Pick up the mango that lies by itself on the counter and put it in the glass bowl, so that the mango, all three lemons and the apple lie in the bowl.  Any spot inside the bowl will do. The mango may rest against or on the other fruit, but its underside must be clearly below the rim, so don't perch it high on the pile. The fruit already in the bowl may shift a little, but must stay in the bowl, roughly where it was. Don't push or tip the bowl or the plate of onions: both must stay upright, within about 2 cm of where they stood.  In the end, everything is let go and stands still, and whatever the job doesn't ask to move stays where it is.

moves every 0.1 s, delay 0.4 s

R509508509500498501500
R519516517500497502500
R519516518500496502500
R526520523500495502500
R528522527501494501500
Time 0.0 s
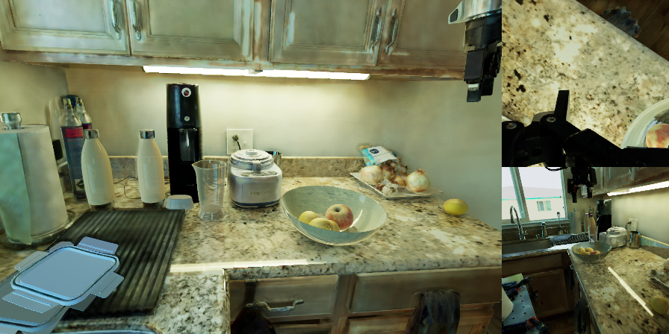C519 R628507391519598499420515441088e669432285

R532524530501494501500
R525519524501495501500
R526520524501494501500
R526521526502493501500
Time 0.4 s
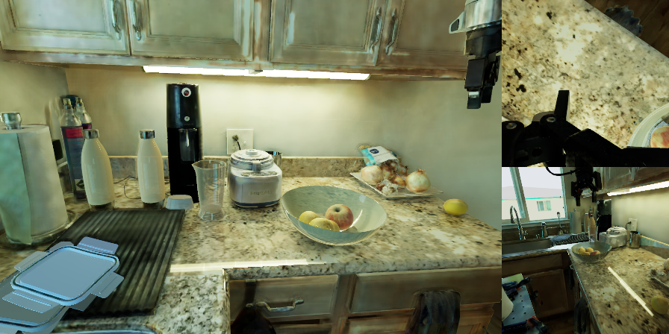C519 R633511396517599498421512440088e669432287

R530524529502493502500
R525518523501495501500
R526520524501494501500
R527521526501494501500
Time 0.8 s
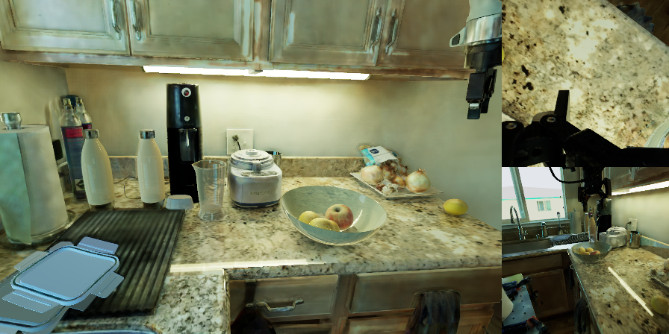C519 R640518402515599499424511436088e669431291

R530525529501493502500
R524519523501494501500
R525521523501494501500
R524522525501494502500
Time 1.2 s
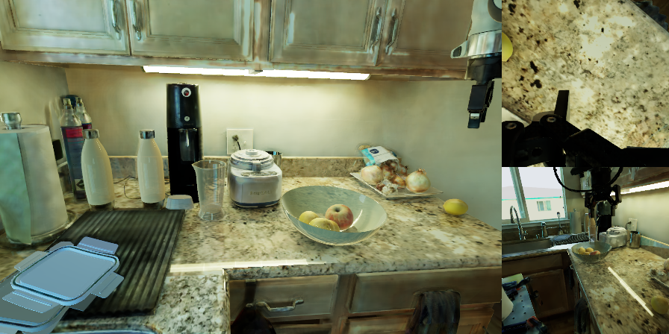C519 R647524409513599500426509433088e668431296

R528525528501493503500
R522520523500495502500
R522522524500495503500
R521523527500494503500
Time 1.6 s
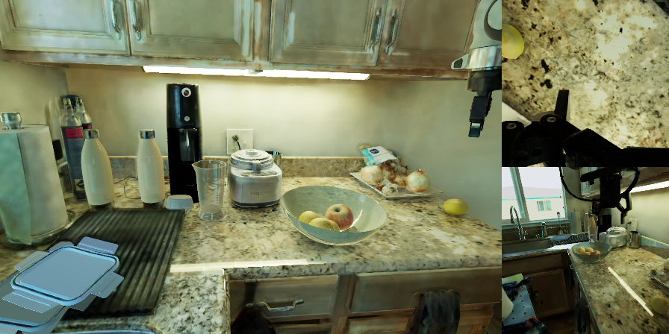C519 R655530415512599500429509430088e667431301

R524525532500494504500
R520519527500495503500
R522521528500495503500
R522523530501494503500
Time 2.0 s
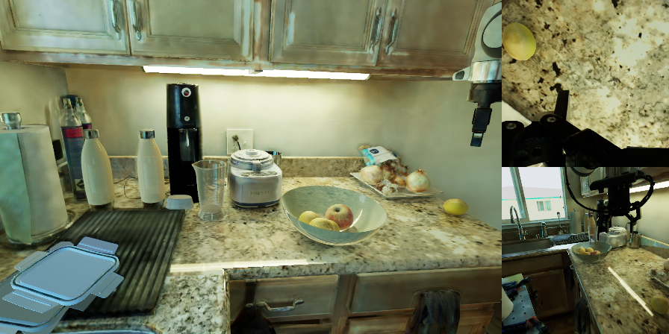C519 R662538420511599501433508427088e667432307

R525527532501494503500
R520521527501495502500
R521523527500495502500
R521525529500494503500
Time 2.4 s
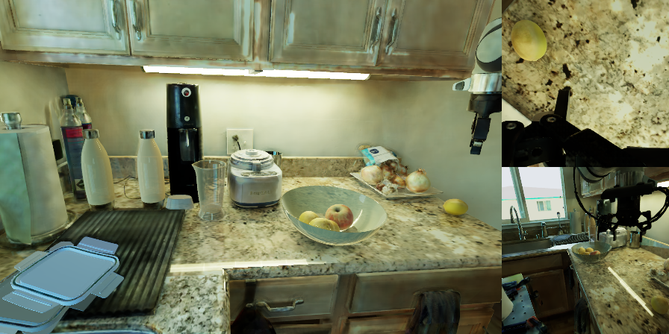C519 R668545426508600500436506423088e665434315

R524529532500494504500
R521523527501495503500
R522526527501495502500
R521529528501495502500
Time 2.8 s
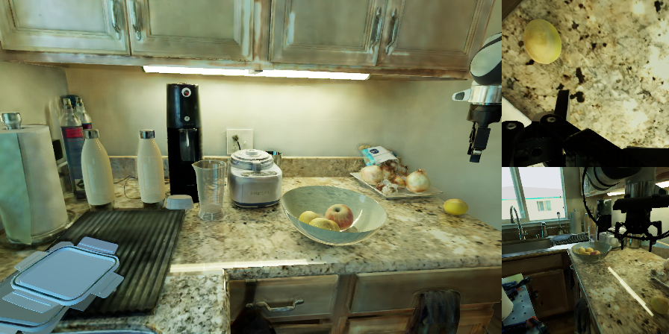C519 R674552431506600500439504421088e665436323

R522532530501494503500
R518525525501495502500
R518529525500495502500
R516532525501494503500
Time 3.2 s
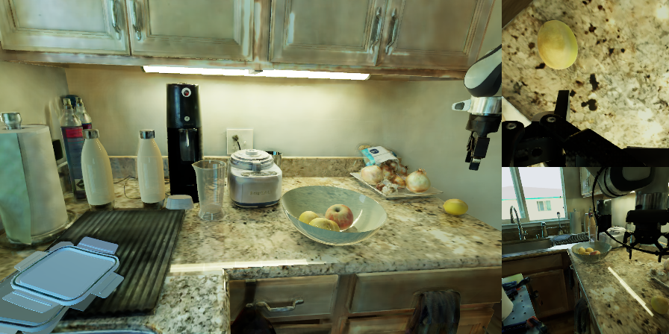C519 R680560436504600500443502418088e664440331

R515535526501494503500
R513530523501495503500
R510528520501497502500
R507525518501498502500
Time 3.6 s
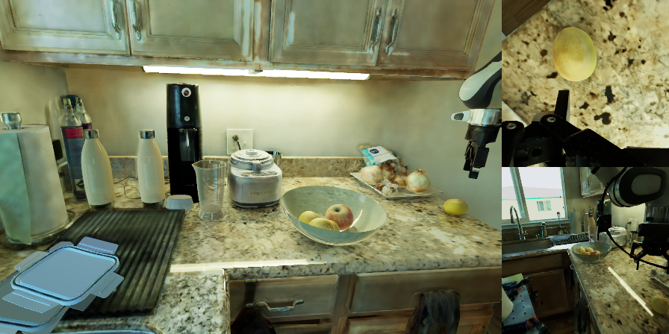C519 R686570441502600499447500415088e664445341

R504522516
R503519514502499502500
R503516513502499501500
R503513512502499501500
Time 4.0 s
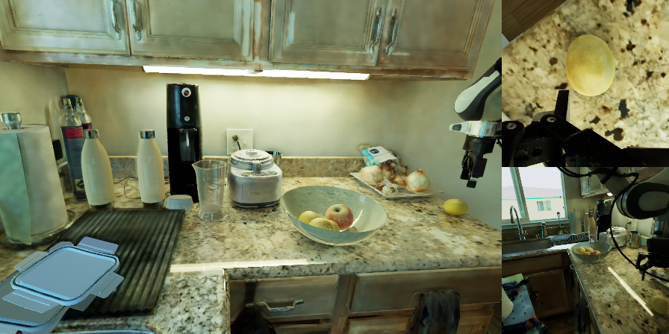C519 R689579445501600498449499414088e665450348

R503510512502499502500
R503509512502499502500
R503509511502499502500
R503510511503499502500
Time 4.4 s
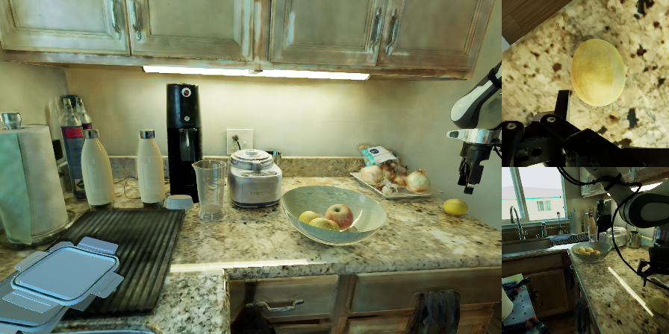C519 R690584446501600498449499414088e665453351

R502507510503499502500
R501505509
R501502509
R500500509
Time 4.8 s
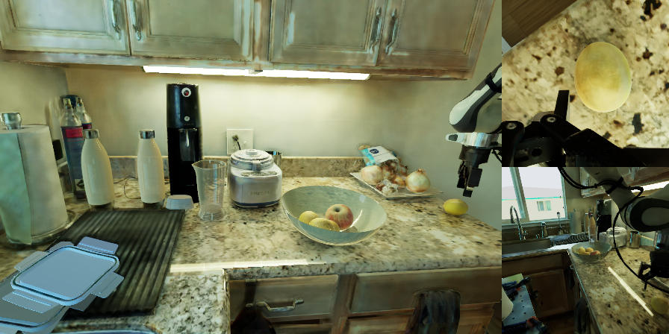C519 R691587447501600498449499414088e666455353

R500500508
R500500508
R501500507
R501501505
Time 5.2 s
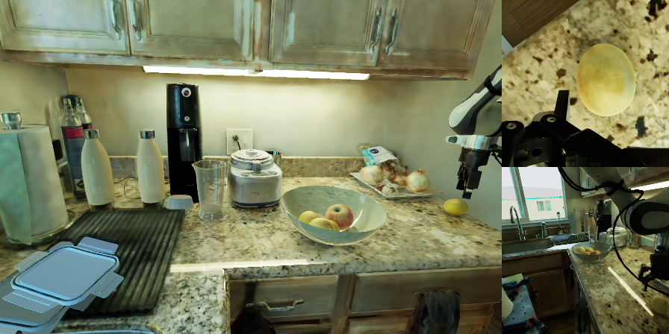C519 R691588447501600498449499414088e666456353

R501501503
hold
hold
hold
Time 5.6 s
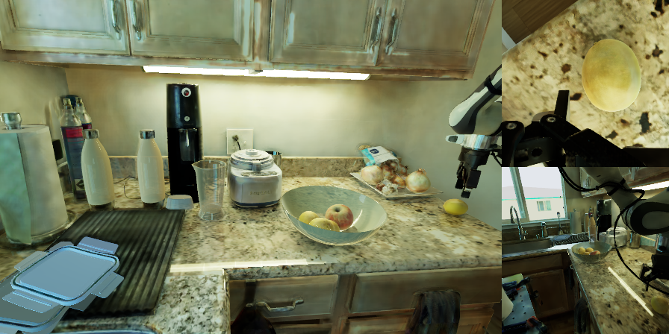C519 R691588448500600500450500413088e666456354

hold
hold
hold
R500512500499499499500
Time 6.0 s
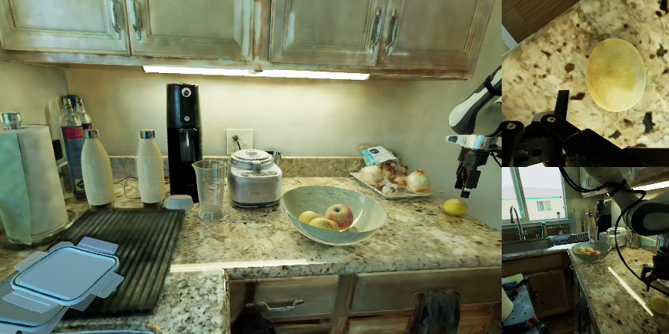C519 R691588449499600500450500413088e667457355

R501522500
R501529501
R501524501
R501522502
R501517503
R501514503
R501513503
R501512502
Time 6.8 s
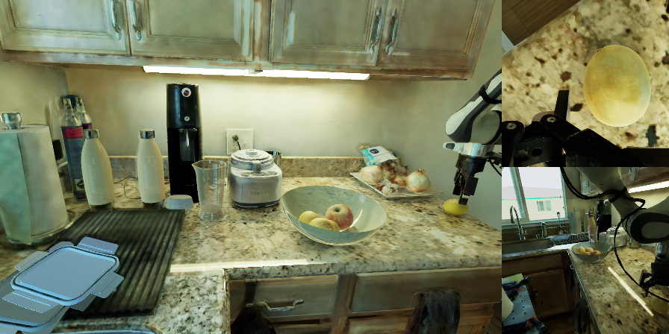C519 R691595449500600499451500413088e667460357

R501511502500499500500
R501511501
R501510502
R500508502
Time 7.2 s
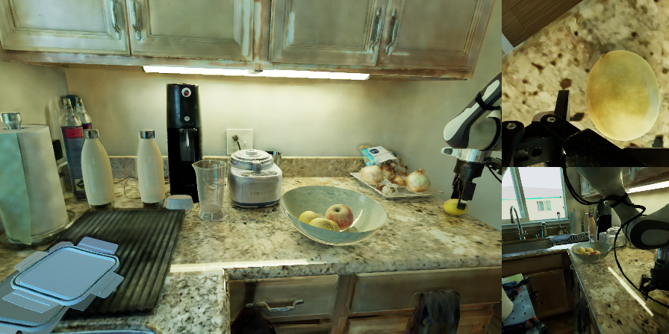C519 R691600449500600499451500413088e667462359

R500505502
R500503501
hold
hold
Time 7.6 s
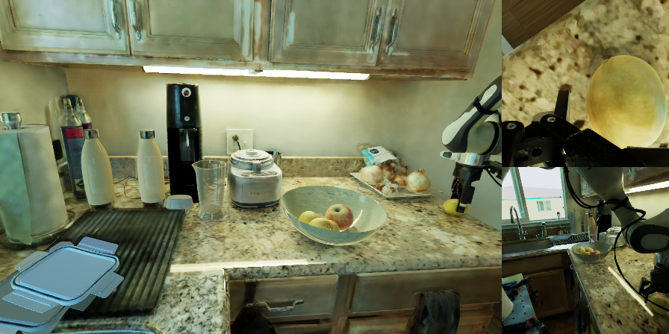C519 R691603449501600499451500413088e667464361

hold
R500500501500499500460
R500500501500499500460
R500500500500500500460
R500500500500500500460
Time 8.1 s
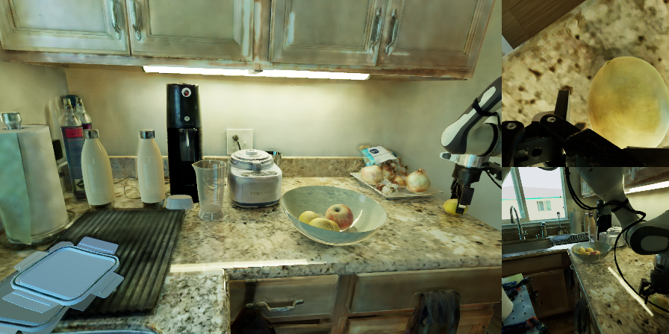C519 R691604449501600499451500413088e667465361

R501500500500500500460
R500501499500500500460
R500500499500500500460
R500500500500500500460
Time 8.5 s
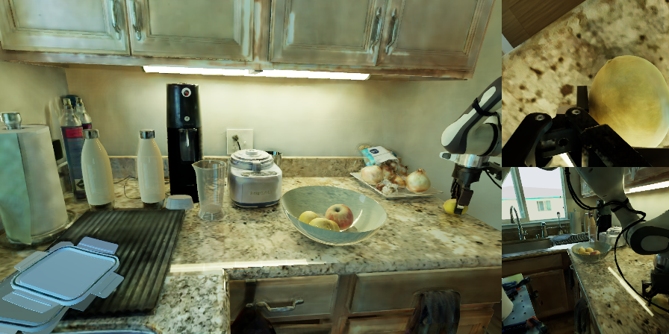C519 R691604449500600500452500412059e667465361

R500500500500500500460
hold
hold
hold
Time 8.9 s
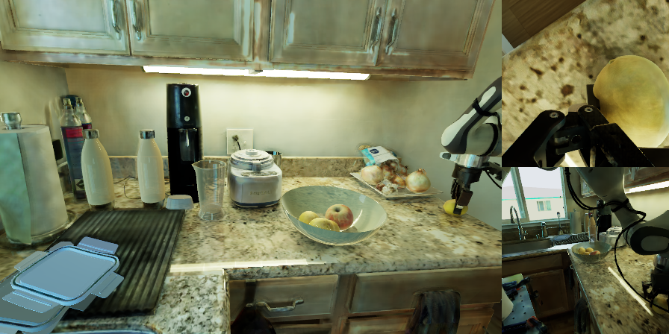C519 R691604450500600500452500412050e667465361

hold
R498485499500501500490
R496471498500503500490
R489451494500506500490
R481434489500510500490
R472424480498513501490
R466422472497514500490
R474442471497511499490
R477451469497510499490
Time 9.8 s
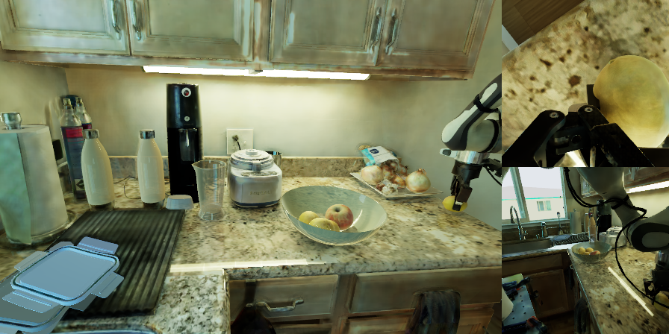C519 R691599452500600502450501413050e667462359

R479458468496510498490
R487470471496508498490
R492479475496506498490
R497487479497504498490
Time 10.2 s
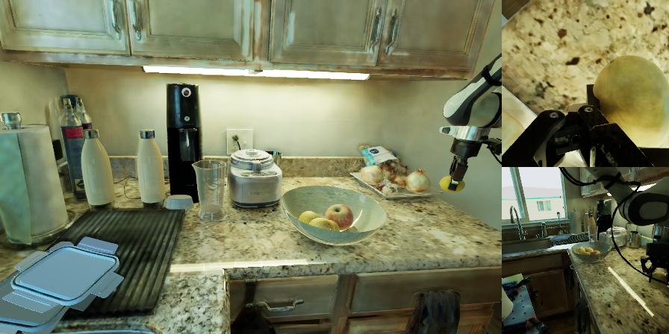C519 R682580451498600503442502419050e664453350

R501492481496504498490
R502493483497503498490
R501492484497503498490
R499492487498502498490
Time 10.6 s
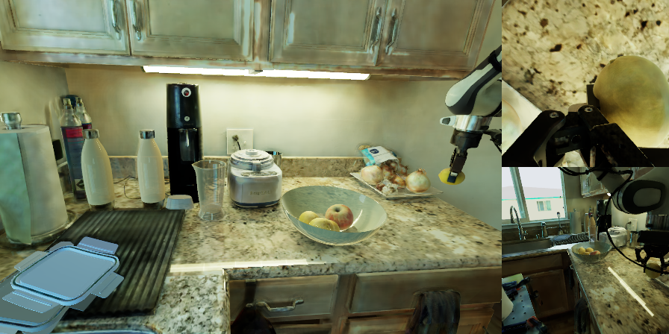C519 R677573448498600503438501422050e663448345

R498492490
R498495495
R500498498
hold
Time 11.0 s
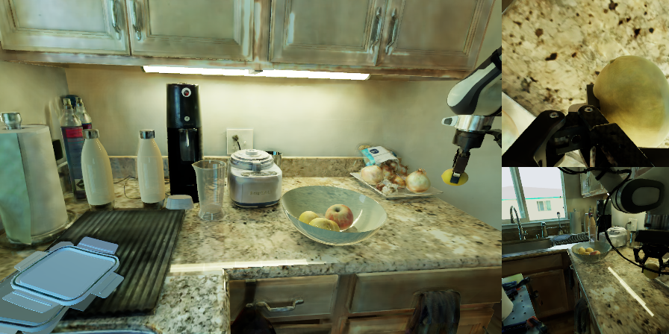C519 R678572445499600501436500423050e663447343

R502502501
R501502502
R500502503
R500502503
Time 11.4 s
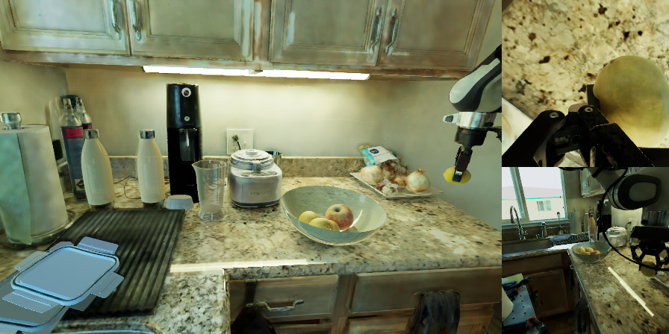C519 R677571443500600501436500423050e662445341

R500502503
R500502503
R500502503
R500502503
R500502503
R500502503
R500501503
R500501503
R500500504
R500500503
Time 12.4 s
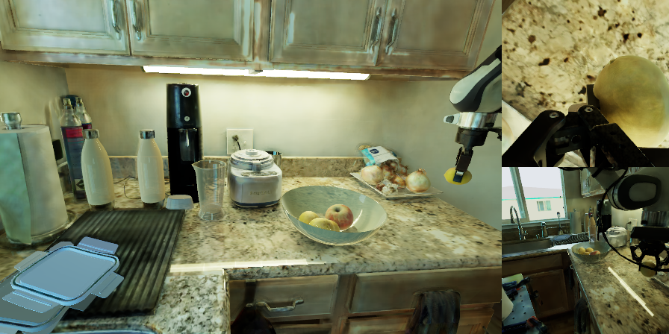C519 R678571443500600500436500424051e663445341

R500500502
hold
hold
hold
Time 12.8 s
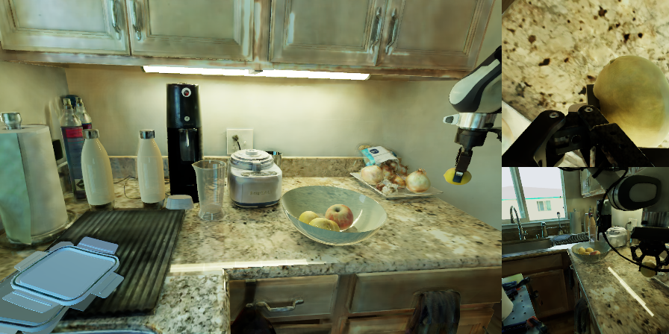C519 R678571443500600500436500424051e662446341

R487499495500501500490
R473498489
R471498487500502500490
R464497481500504500490
R460495476500505500490
R457493472501505500490
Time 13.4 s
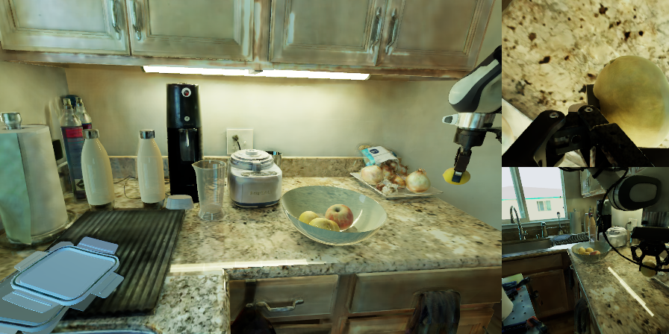C519 R676571443500600500436500423051e662446341

R466492475501504500490
R465492474501504500490
R464492473501505500490
R460492471502505500490
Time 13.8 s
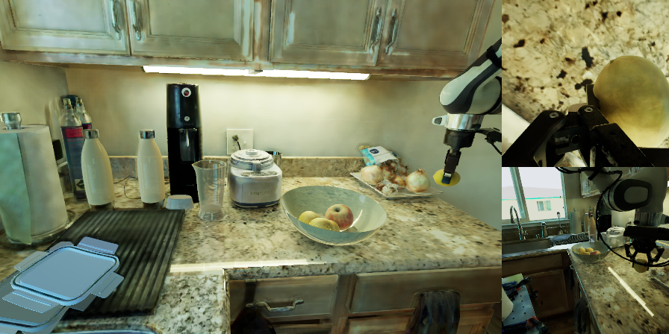C519 R666572441500600499435499424051e660445340

R467493474502504500490
R466493473502504500490
R465494472501505500490
R461494471501505500490
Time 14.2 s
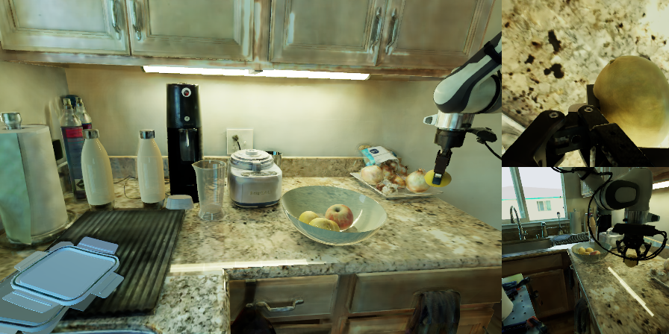C519 R655571437500600499433499426051e658443337

R468494475501505500490
R467495475501505500490
R466495474501505500490
R462495472501505500490
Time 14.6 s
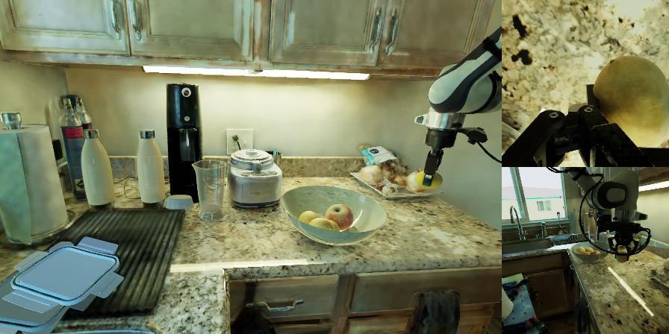C519 R644571432500600499431499427051e656441333

R469495475502504500490
R467496475502504500490
R466496474502505500490
R463496472501505500490
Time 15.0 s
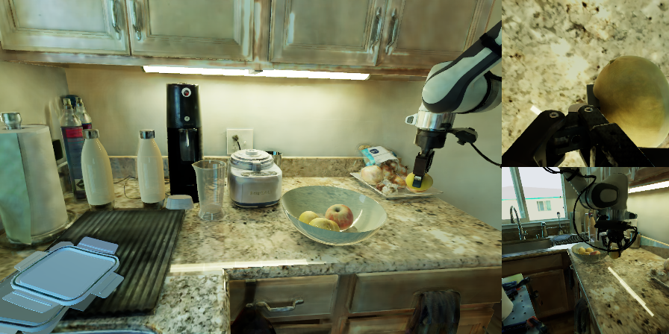C519 R632571427500600499429499429050e654440331

R470496476501504500490
R469497476501504500490
R468498476501505500490
R464499474501505500490
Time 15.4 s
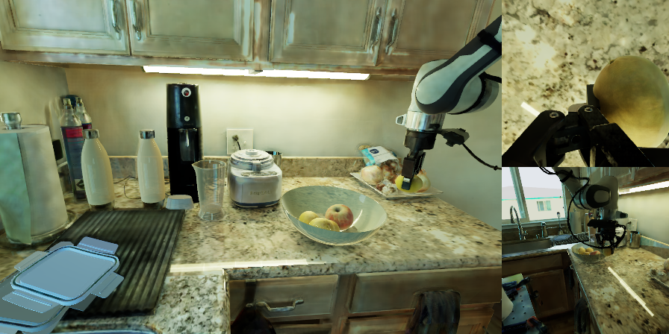C519 R621571422500600499428499431050e652440329

R471499477501505500490
R470501477501504500490
R468503477501505500490
R464505476501505500490
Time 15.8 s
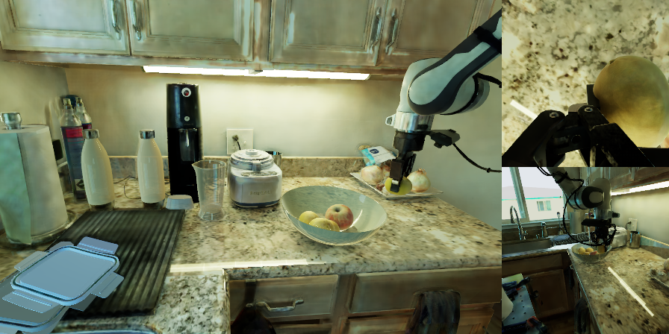C519 R610571417500600499426499433050e650440327

R471505480501504500490
R470509480501504500490
R469513481501504500490
R464516480501503499490
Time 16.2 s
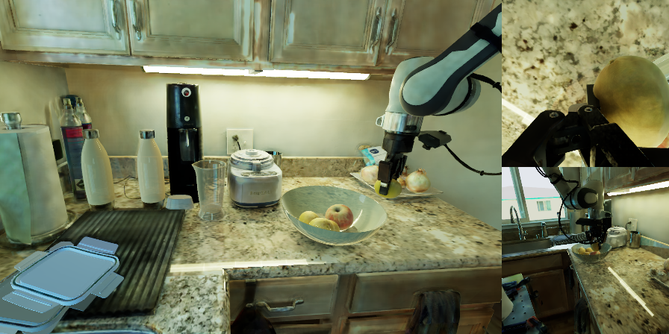C519 R599571412500600499424499435050e647440326

R471514484501503499490
R471520486
R472525489
R472530490
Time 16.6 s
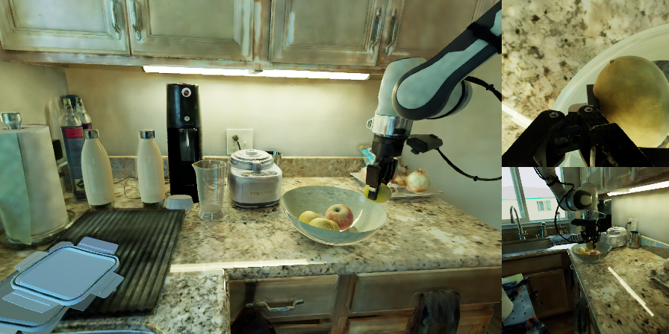C519 R588574406499600499423499436050e644441326

R477527492
R483528495
R490526498
R495524500
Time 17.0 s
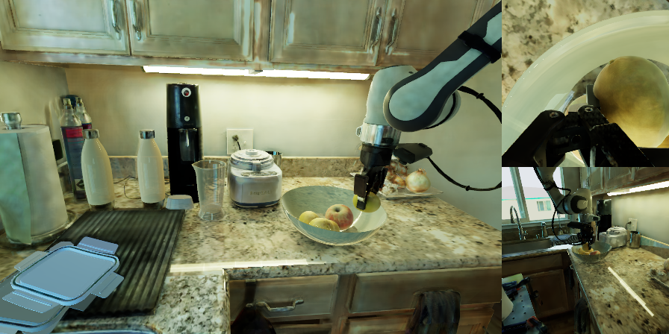C519 R580578402499600500423499437050e640443328

R497522500
R497518499
R497515499
R497512499
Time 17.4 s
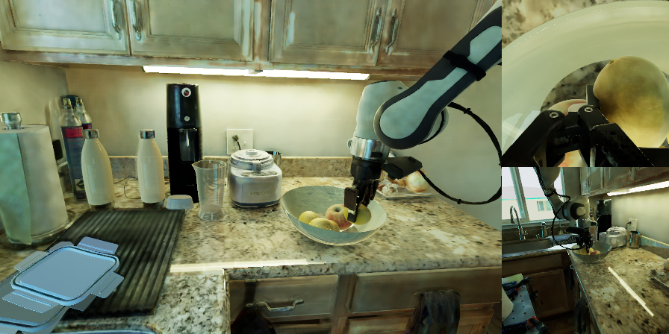C519 R575586400499600499423499437050e636446331

R497511498
R497511498
R497511498
R497508498
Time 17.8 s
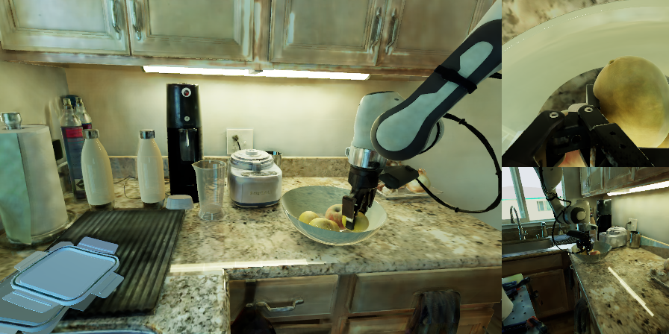C519 R575592400499600499423499437050e633449334

R498505499
R499503499
R499501499
hold
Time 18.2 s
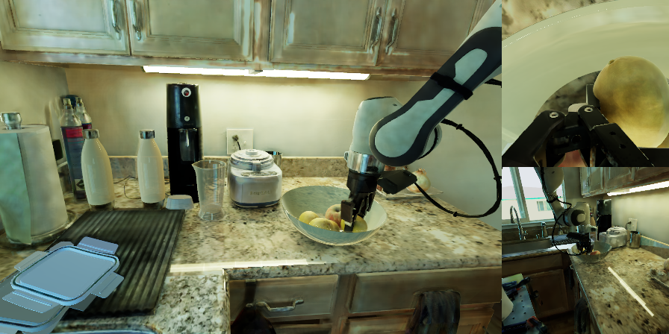C519 R574595400499600499423499437050e632450335

hold
R500501498
hold
R502501499
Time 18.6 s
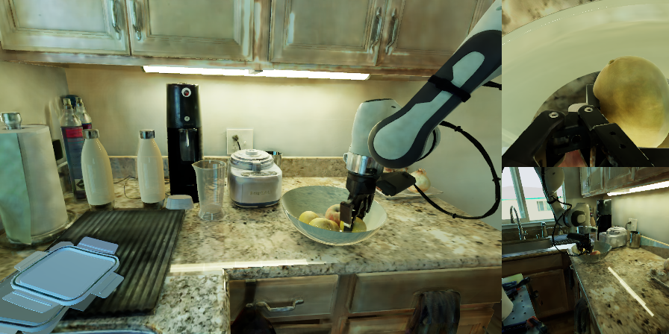C519 R574595400499600499422499437050e631451335

R503501500
R503500500
R502500500
hold
